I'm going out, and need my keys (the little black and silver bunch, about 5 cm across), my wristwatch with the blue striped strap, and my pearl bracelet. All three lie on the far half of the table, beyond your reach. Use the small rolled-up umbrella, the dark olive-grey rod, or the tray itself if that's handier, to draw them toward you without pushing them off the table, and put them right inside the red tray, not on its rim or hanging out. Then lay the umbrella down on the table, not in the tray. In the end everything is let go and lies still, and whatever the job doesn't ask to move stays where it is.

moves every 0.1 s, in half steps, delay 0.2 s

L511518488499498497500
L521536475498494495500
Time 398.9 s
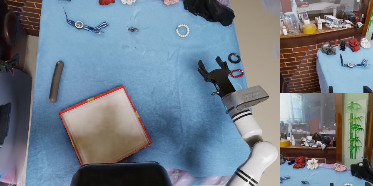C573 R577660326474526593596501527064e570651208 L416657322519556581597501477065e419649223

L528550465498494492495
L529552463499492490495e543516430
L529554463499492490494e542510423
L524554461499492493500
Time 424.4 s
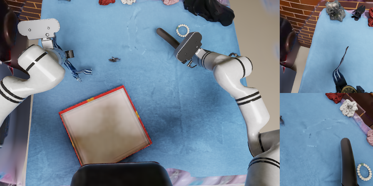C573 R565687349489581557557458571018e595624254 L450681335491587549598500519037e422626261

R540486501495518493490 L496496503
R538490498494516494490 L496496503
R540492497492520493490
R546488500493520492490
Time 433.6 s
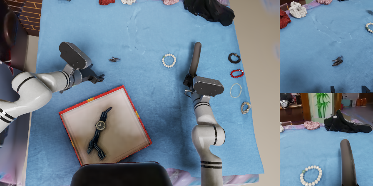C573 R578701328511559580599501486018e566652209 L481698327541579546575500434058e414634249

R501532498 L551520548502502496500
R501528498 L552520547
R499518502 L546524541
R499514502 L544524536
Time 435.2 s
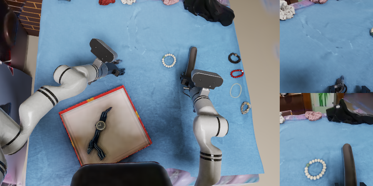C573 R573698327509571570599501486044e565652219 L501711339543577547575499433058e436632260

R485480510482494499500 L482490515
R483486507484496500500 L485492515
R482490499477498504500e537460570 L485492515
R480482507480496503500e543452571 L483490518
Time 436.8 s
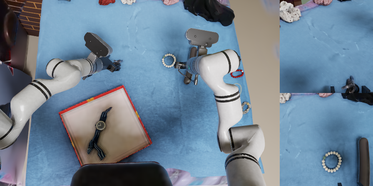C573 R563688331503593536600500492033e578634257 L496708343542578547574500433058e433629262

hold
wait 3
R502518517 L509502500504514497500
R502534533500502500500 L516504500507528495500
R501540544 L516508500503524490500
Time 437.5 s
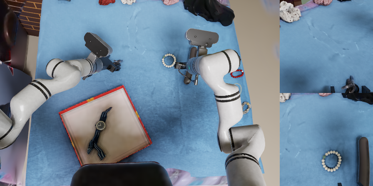C573 R563689331503593536600500492033e578634258 L497708343544577546572501431058e433628262

R498542545500502500500 L520510497501520489500
R500544546 L516512495499510493500
R500542546500502500500 L515510494
R499540540 L512508495
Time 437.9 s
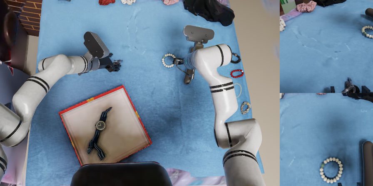C573 R564698340504594535599500490033e574632261 L498710343554573541559502419058e438628263

R497536535502502501500 L506510497
R496532523 L505506496498500499483
R496528516 L505504496498498499483
R495524509 L505504496500500500475
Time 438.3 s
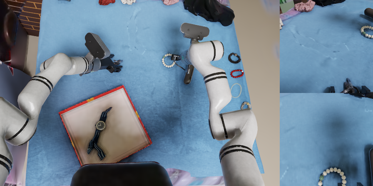C573 R565706347505594535599500488033e570628266 L499711343555573541559501419055e442627264

R494520506 L499508497499500502484
R495514504 L500506496498502499464
R495512504 L504504497498500499471
R496508503500500500488 L502508492497500501480
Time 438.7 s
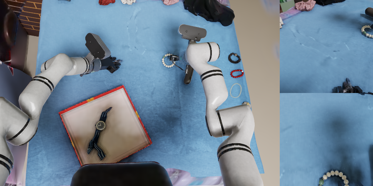C573 R565711349505594535599500488033e567626268 L499711344555573541559501419025e443627264

R497506501500500500488 L500512487497502501483
R497506501502498501484 L499488486497502501484
R497506501500500500490 L497462485497500501484
R497506501500500500482 L474454477501502503485
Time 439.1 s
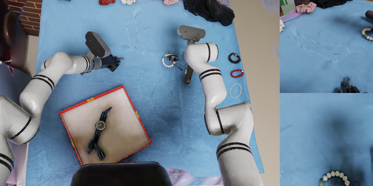C573 R565713349505594535599500488021e566626269 L501710344556572541560500420017e442626264

R496502503502500501486 L455456471503502504485
R497502501500500500495 L455470471500500504485e418486487
R497500501500500500495 L455470469e426482485
R498500499500500500495 L456462464
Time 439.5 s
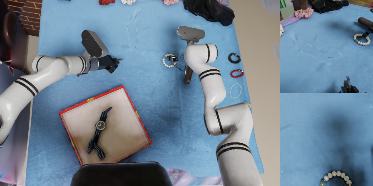C573 R565714349505594535599500488006e566626269 L498700338556573540559499419016e425627261

L456470467
R496472498 L457478470
R496444498 L463472468
R495436484 L472484480
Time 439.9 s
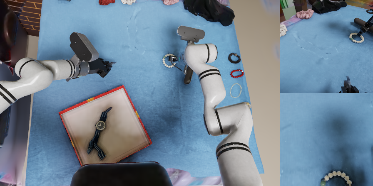C573 R564713349504594535599500488006e566626268 L491693331556573540559499419016e413624258

R492442464 L484498496
R489456458 L495502502
R485460457
R484462459
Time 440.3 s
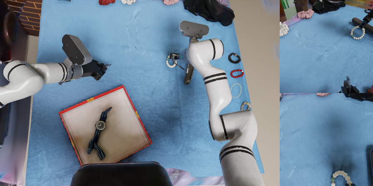C573 R562700345504593535599500488006e571629265 L487690327555573540559500419016e407623255

R485468465e521506486
R490476472e518502492
R499484486
R498488487
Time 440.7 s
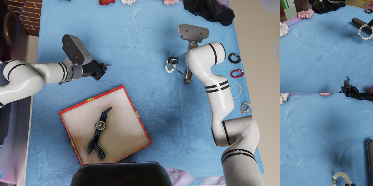C573 R558693337504594535599500488006e573632262 L487690327555573540559500419016e407623255

R496486486
R495486488
R495488488
R495490488
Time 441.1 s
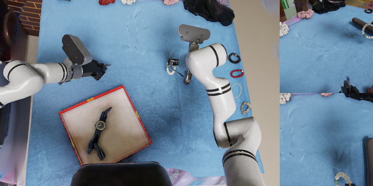C573 R557690334504594535599500488006e575632261 L487690327555573540559500419016e407623255

R497490489
R497490489
R496490491
R497496496
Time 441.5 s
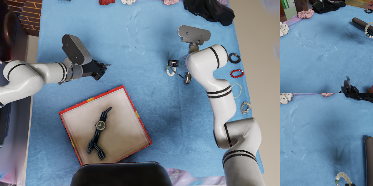C573 R556688332504594535599500488006e575632261 L487690328555573540559500419016e407623255

hold
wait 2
L493500476
L483500452
L473506442499498502490
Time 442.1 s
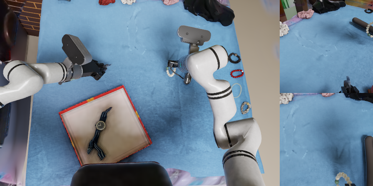C573 R556687331504594535599500488006e575632261 L487690327555573540559500419016e407623254

L468508442498494504490
R484494480 L472508439495490509490
R467488459 L472510439492486511490
R457488449 L474510440492484510490
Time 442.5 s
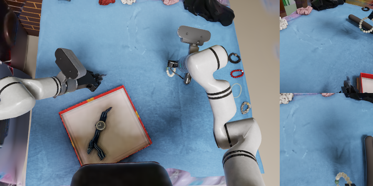C573 R556687330505593535599500488006e574633260 L483691315553575541562499422016e400625246

R457488449 L474512440492484510490e499528461
R455490448500494500495 L477510437490484510490
R454492447498490499495e502502496 L478508440491484509490
R455496446496484500495e509496500 L478508440491484509490
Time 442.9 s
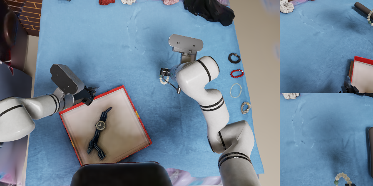C573 R547684321504593535599500488006e572636258 L477693303542581542572499430016e399629239

R460496448496476498495 L475512436491484509490
R460498448496476498495 L481516439491484509490
R456500446494476499495 L480524441490482510490
R455500446494476499495e501492507 L486534454494490506490
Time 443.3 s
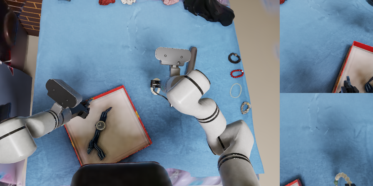C573 R538684309501594533600499501006e572636258 L472695291531586541580499440016e400633234

R454500447496476500495e505488512 L492542464
R458496452496476498495 L495540477e500516450
R457496449496476498495 L497536485e503514461
R452498446496476500495 L501528489
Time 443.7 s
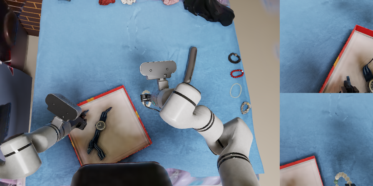C573 R529684298496596529598499518006e571636258 L468702282525588540584501445016e401637227

R452500446494476499495e493482521 L499524490
R454500447494476499495e494474528 L500512496498502499524
R458496452496474498495 L502504496498502499524
R456498451498474499495 L503500499500500500519
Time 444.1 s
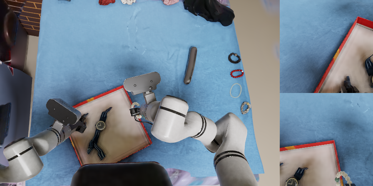C573 R519684286492597523594499534006e567635260 L468707280525588539584500445017e401639222

R452498446496474500495 L500500500502500501505
R456510451496478500495e482480520 L490472501
R459520455496480500495e490478522 L479444500
R479512480498486499495 L481458506
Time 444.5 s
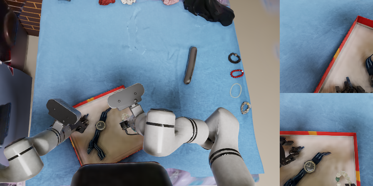C573 R510685276489598519587500550006e562634263 L468707280526588539584500445039e401638222

R490520492 L474466506
R492534493e506492506 L463452509
R490538490e506492506 L455444516
R499534502 L452450517e464456503
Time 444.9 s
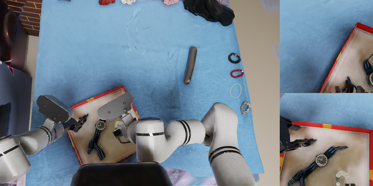C573 R505689270488598517582501557006e562632265 L463697281526588539584500445039e396633224

R505536507 L450450521e464452499
R511536508 L451452519
R523536517 L452452517
R532540524 L451452519
